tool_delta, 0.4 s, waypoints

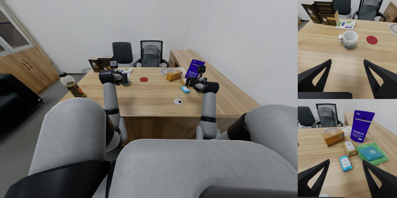R 351 367 558, 12 42 90, 99 0 -13, 89. L -218 349 538, -12 57 81, 99 0 15, 89. Base. Camera 510, 1 72 69, 100 -1 0

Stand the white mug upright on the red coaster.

R500500500500500500500 L500500500500500500500 B519496500
